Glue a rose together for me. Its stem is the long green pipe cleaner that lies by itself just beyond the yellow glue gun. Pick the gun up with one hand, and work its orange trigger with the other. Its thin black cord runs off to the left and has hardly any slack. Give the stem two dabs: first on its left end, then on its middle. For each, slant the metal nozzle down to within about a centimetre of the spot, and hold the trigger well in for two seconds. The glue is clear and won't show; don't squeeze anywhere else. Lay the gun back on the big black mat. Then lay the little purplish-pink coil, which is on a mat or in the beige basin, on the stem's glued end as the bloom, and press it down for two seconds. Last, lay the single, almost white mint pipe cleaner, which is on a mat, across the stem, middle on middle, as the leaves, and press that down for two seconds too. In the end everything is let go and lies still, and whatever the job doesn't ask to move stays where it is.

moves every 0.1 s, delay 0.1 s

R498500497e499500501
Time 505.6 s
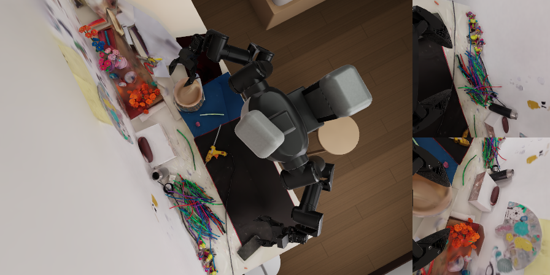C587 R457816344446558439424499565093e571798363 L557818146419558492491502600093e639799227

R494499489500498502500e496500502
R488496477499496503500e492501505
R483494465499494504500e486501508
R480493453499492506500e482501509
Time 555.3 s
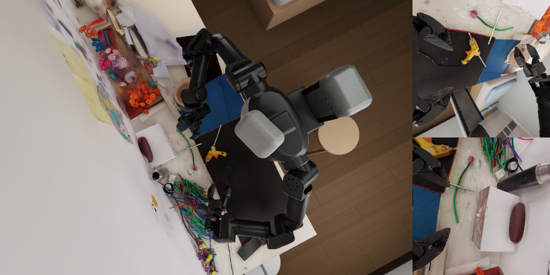C587 R465843280459585467439501579092e505775381 L519833211518549585576438519085e587778163

R496490505
R496494502e501499502
R499496498
R498496497
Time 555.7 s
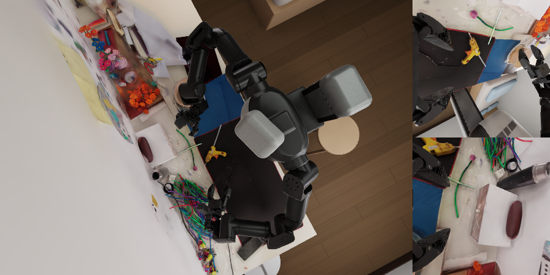C587 R464840283459585466437501578093e504769385 L519833211518549585576438519085e587778163

R499496497
R498496498
R498497498
R498498499
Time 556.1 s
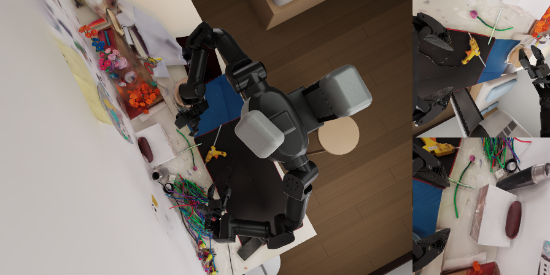C587 R464840283459585466437501578093e505769385 L519833211518549585576438519085e587778163

R499499499
hold
hold
hold
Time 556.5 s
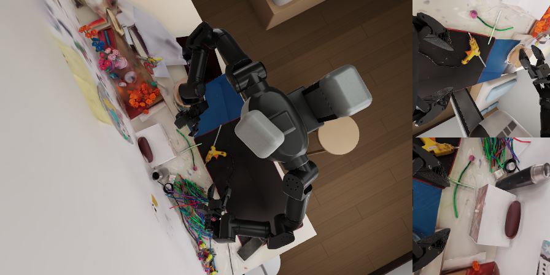C587 R464840283459585466437501578093e505769385 L519833211518549585576438519085e587778163

hold
hold
hold
hold
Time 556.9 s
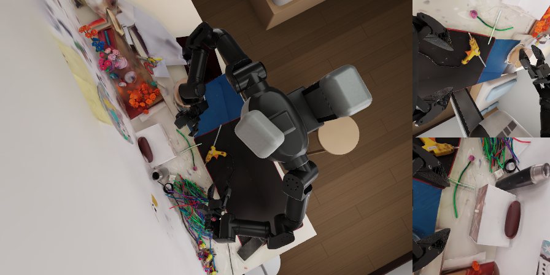C587 R464840283459585466437501578093e505769385 L519833211518549585576438519085e587778163

hold
hold
hold
hold
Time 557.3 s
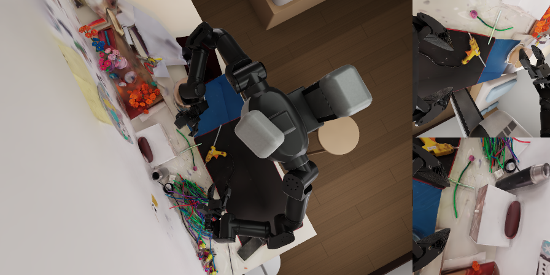C587 R464840283459585466437501578093e505769385 L519833211518549585576438519085e587778163

done
